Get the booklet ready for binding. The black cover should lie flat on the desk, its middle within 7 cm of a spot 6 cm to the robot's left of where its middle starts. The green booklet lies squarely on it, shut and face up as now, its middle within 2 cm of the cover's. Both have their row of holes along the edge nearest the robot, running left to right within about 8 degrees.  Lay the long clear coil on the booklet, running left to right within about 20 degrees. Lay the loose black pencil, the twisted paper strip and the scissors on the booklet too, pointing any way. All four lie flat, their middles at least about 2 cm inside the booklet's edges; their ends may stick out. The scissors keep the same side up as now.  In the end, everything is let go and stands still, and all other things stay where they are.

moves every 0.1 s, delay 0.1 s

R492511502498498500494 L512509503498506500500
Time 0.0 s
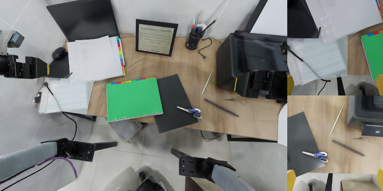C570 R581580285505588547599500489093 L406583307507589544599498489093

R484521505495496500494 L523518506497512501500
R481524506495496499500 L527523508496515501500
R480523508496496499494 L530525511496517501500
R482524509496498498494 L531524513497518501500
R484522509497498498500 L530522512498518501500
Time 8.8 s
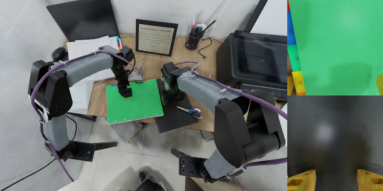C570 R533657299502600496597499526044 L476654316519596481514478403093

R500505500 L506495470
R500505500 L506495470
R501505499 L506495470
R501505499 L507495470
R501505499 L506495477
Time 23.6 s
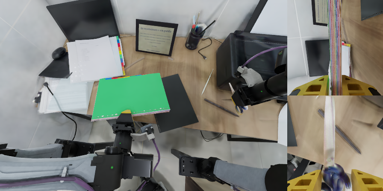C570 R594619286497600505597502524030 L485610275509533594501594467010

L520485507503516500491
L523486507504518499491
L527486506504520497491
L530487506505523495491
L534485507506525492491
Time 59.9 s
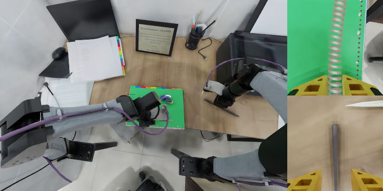C570 R589647294500600498555502584030 L510653273544590494500493400012

L512496509505500494490
L511495509505500495490
L510494509505500496490
L510494509505500496490
L510494509505500496490
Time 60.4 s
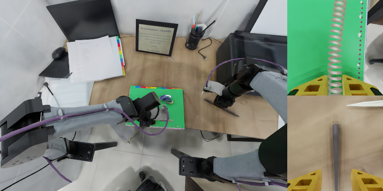C570 R589647294500600498555502584030 L511653273545589494500494400012

L510494509505500496490
L510494509505500496490
L510494509505500496490
L508495507504500497490
L507496506503500498490
L505496504
L504497503
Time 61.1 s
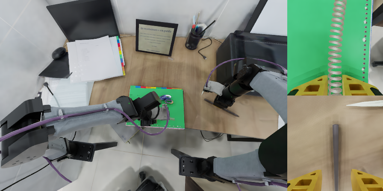C570 R589647294500600498555502584030 L512653274547588497500497400012

L504495502
L504495501
L503496501
L502498500
hold
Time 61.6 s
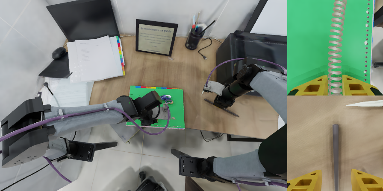C570 R589647294500600498555502583030 L513652275548588498500498400012

hold
hold
R502506500 L499500499500500500520
R504512498 L499500499500500500520
R506518497 L499490500500500500517
R507521498 L499480500
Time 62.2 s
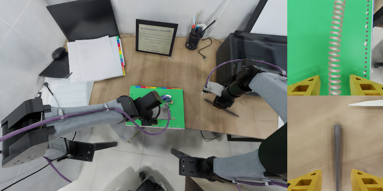C570 R589649293500600497555502583030 L514652275548588498500498400031

R507519501 L492468502499498500500
R506516503 L483458503499497502500
R504511505502498500500 L477456503499496502500
R504510504502497500500 L467459506499494502511
R503510503 L456468512499491503511
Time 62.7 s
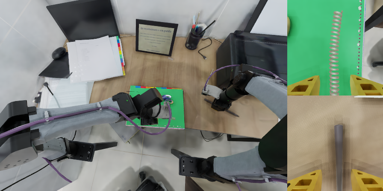C570 R590655292500600497556502583030 L513643275548588498500498400034

R502511502 L446478515498489505506
R501509502 L453490510497491506500
R501506502 L451494506496492508508
R501503502 L450494506496492508508
R501503502 L442491508496491508500
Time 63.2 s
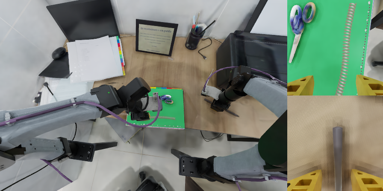C570 R591657292500600498556502583029 L502635281547588503509498400047

R501503502 L452491505497492506500
R501503502501498500493 L453491504497493505508
R501503502501498500493 L450493503497493506508
R501503501 L442493505496491507500
R500503499 L453494502496493506500
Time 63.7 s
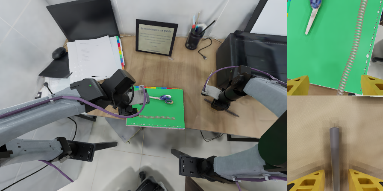C570 R591657293501600499556501583023 L488631286543590506519498402056

R500503499499499501492 L454493500496493506507
R500503499499500501492 L451495499496493506507
R500503498499500501495 L443493502495491507500
R499503498 L454494498496493506500
R499503498499500501484 L455494497496494506508
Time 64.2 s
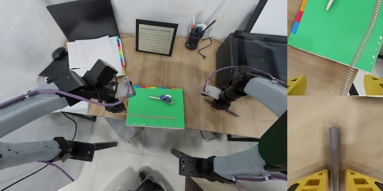C570 R591657293501600499554500584015 L474627292539592510530498405063

R499503498499500501484 L453494496495494506508
R499502498499501501494 L445491501495491506500
R499502498499501501494 L456492497496493504500
R499487498499501501494 L459491495496495504508
R499472498 L457489496496495504508
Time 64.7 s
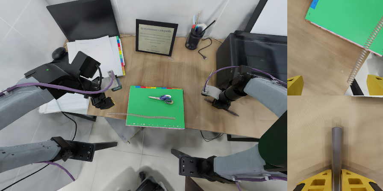C570 R591657293501600499554500584007 L461625296534593512538498408072

R499458498 L450487500496492505500
R500459500 L462487497497494503500
R500464503 L463485496497495503508
R499471501 L460484496497494503508
R499473501 L454483499496493504500
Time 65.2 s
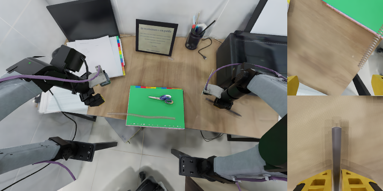C570 R591653292499600495554505584007 L448622300529595513546498411083

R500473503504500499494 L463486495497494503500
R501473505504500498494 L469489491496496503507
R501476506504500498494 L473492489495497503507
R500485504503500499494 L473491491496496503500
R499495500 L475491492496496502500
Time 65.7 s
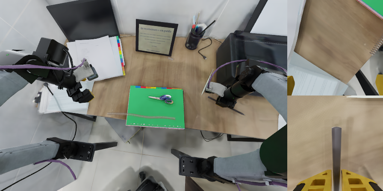C570 R591647293500600498555501584003 L436619304526596515552499415092

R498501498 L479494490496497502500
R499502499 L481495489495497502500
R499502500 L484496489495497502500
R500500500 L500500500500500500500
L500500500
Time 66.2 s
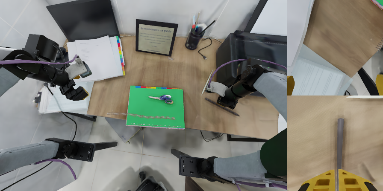C570 R591646292500600498555502584000 L431616305524596516555501416092

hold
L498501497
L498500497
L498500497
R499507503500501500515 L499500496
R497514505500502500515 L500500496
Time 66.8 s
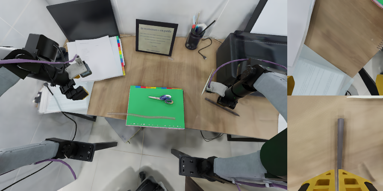C570 R591646292500600498555502584001 L431616306524596517554501416092

R496521508500503500527 L500500496
R496526509500504500516 L500500496
R496528509500503500508 L500500496
R497528505 L500500497
R498526504 L500500497
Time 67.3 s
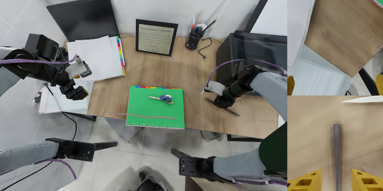C570 R591648294500600499557501582029 L431616306524596517554501416092

R498525503 L500500498
R498525503 L500500498
R498523502 L500500498
R498523502 L500500498
R498524502 L500500498
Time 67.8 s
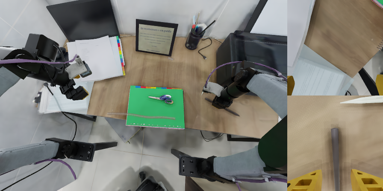C570 R591652295500600499558501582029 L431616306524596517554501416092

R498523501 L500500498
R497521500
R497518501
R497517501
R497516500
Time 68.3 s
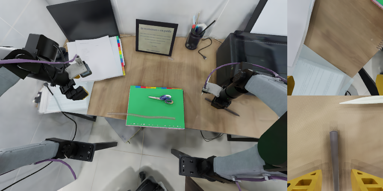C570 R591654295500600499558500582029 L431616306524596516554501416092

R498516500
R498514499
R499508501
R500505501
R499505500
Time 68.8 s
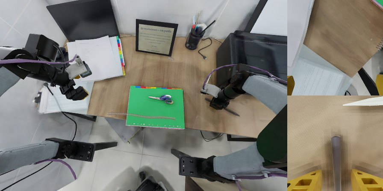C570 R590657294500600498558502581029 L431616305524596516554501416092

R499505500
R499505500
R499505500
R499505500
R499505500
R499505500
R499505500
R499505500
R499505500500500500485
R499505500499500500485
R499505499499499500492
R499504498
R499504498
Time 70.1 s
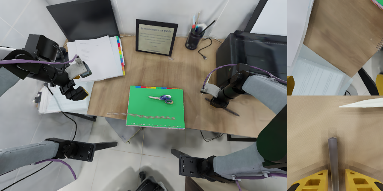C570 R590657295500600499558500581015 L431616305524596516554501416092

R499504498
R499504498499500500493
R499504498499500500493
R500504498
R500504498
R500504498
R500504497
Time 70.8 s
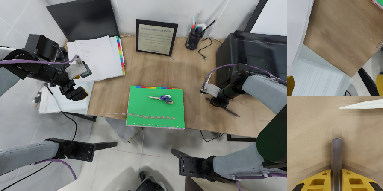C570 R590657295500600499558500581008 L431616305524596516554501416092

R500504497498500500492
R500504497498500500492
R500504497498500500494
R500504498499500500494
R500504498499500500494
R500499498
R500493497
R500485498
R500476499
R500468499
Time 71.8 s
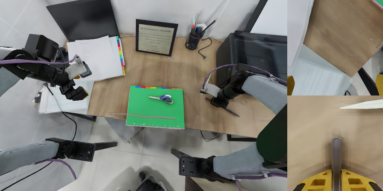C570 R590657295500600499558501581007 L431616305524596516554501416092

R501459499
R502462501
R502467500
R502471499
R502472501
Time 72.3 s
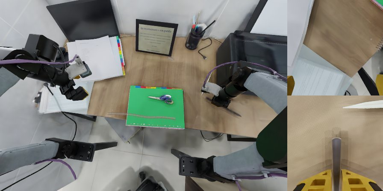C570 R589654294499600495558504582007 L431616305524596516554501416092

R503472502503500499494
R503475503504500499494
R502483501
R500494497
R500501497
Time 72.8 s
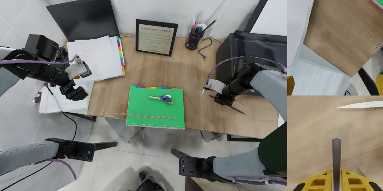C570 R590646295500600499558500582007 L431616305524596516554501416092

R500502499
R500502501
R500502501
R500502501
R500502501
R500502501
R500502501
R500502501
R500502501
R485499501
R471496500500498500494
R461494498
R454491495500498500494
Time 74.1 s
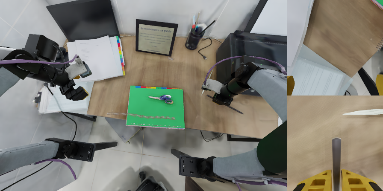C570 R586646296500600498555501583007 L431616305524596516554501416092

R455490492
R457491490499502500494
R457493488498502500494
R456495487497502500494
R458495487497502500494
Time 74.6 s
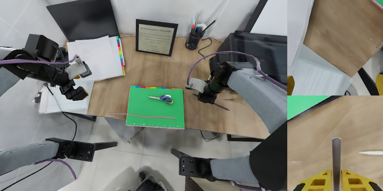C570 R567643297500600501549499587007 L431616305524596516554501416092

R458495487497502500494
R459495488498503500494
R459494490499503500494
R458495492500503500494
R458496495500503499494
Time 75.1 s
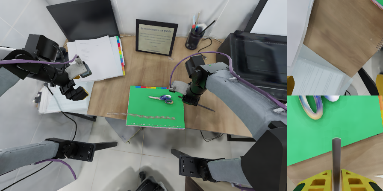C570 R549643294501600498545501589007 L431616305524596516554501416092

R459496497500504500494
R459500499500504499494
R459507497498504499494
R460511496497503498494
R460512496498502498494
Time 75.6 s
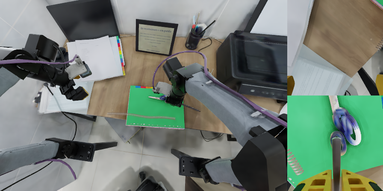C570 R531642294500600500543500591006 L431616305524596516554501416092

R461510498499503499494
R465509500499503499494
R473509501499503499494
R481513501499504499494
R487516500499504499494
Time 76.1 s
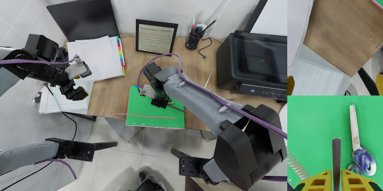C570 R517644293500600499540501591006 L431616305524596516554501416092

R489518501500503499494
R489517503
R491514505
R494514504
R496515504
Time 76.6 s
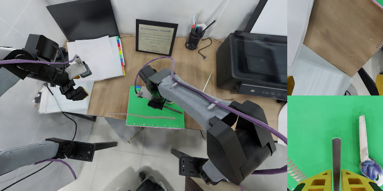C570 R514648292501600498541502591006 L431616305524596516554501416092

R497515503
R498518501
R499520500
R500520499
R500517499
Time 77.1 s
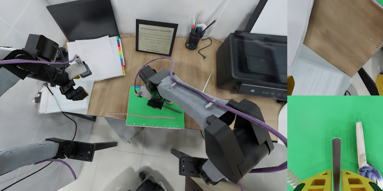C570 R514649293500600499541501591006 L431616305524596516554501416092

R499514499
R500513499
R500513498
R500513498
R500511498
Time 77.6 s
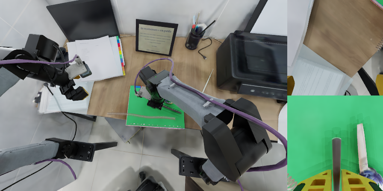C570 R514651293500600499542501591006 L431616305524596516554501416092

R500506499
R500502501
hold
hold
hold
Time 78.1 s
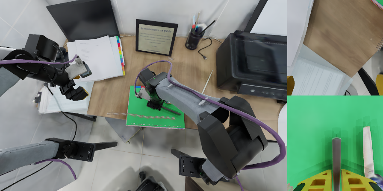C570 R513654293501600498543501590006 L431616305524596516554501416092

hold
R501499500500500499514
R501500500500500499513
R501499500500500500510
hold
hold
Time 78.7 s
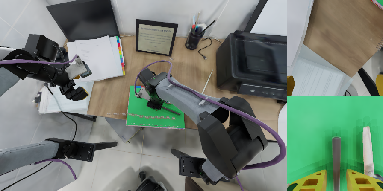C570 R513654293501600498543501590019 L431616305524596516554501416092

hold
R501490500
R501480500
R505465501500503500500
R509450503500506500500
R518452506501513500500
R527459505502519501500
R535469505501525500504
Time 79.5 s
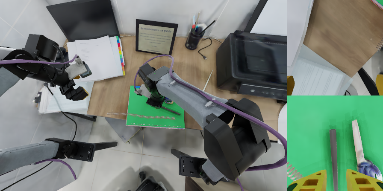C570 R515646294501600498548502588019 L431616305524596516554501416092

R537475505501527500500
R537479503500527500505
R536481502500527500500
R538482502500527500500
R538484501500527500500
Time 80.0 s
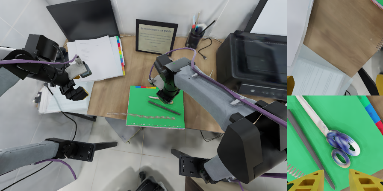C570 R527641298501600498574501568024 L431616305524596516554501416092

R540487502500527500500
R542488502500527500500
R542490502501526500505
R542492502501526500505
R536493502501526500500
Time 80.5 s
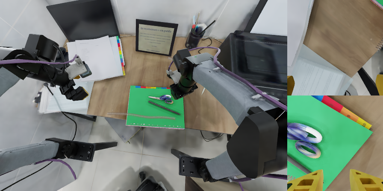C570 R543641301500600497592501539028 L431616305524596516554501416092

R531493504502526500500
R528494504503526500500
R528496505503527500500
R529499506503527500500
R530500509503528500500
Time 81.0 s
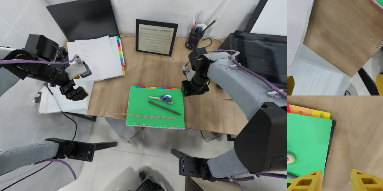C570 R555642302500600495600500507029 L431616305524596516554501416092

R530503510503527500500
R530506510502527500500
R529508511502526500500
R526509511502523500500
R522506511502520500500
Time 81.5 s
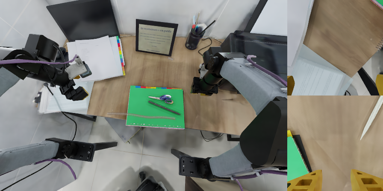C570 R566644304499600496597500474029 L431616305524596516554501416092

R515502510503513500500
R513501511503511500500
R512499512504510500500
R513500511503510500500
R513500512503509500500
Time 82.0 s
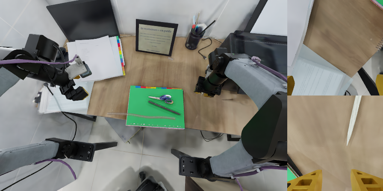C570 R571647304499600495591499459029 L431616305524596516554501416092

R512499512504509500500
R512498513504509499500
R512497513504508499500
R510497512504506500500
R508497511504504500500
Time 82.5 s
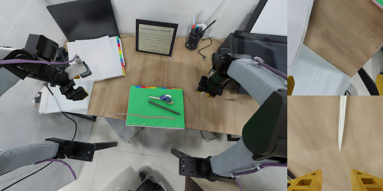C570 R574648305499600495587499451029 L431616305524596516554501416092

R506496511504503500500
R505495510504502500500
R504495510503502500500
R504496510503502500500
R504496509503501500500
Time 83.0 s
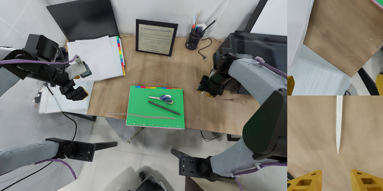C570 R575648306499600496586499450029 L431616305524596516554501416092

R502498504
R501499502
hold
hold
hold
